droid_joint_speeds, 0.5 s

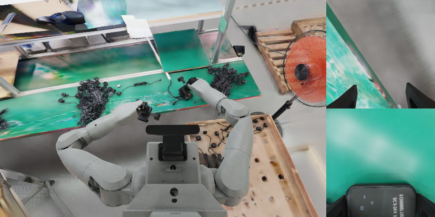R joints -71 -26 98 52 -71 -43 16, 788 -122 24, 29 26 -92, 64 -77 -2, 75. L joints 50 54 -68 -116 -26 37 80, 496 158 144, 16 -5 -99, -92 34 -17, 55. Camera -94 17 1286, 50 2 -87, 0 -100 -3

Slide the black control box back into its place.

[0.05, -0.07, -0.08, 0.02, 0.34, 0.06, 0.27, 0.00, 0.00, 0.00, 0.00, 0.00, 0.00, 0.00, 0.00, 0.37]
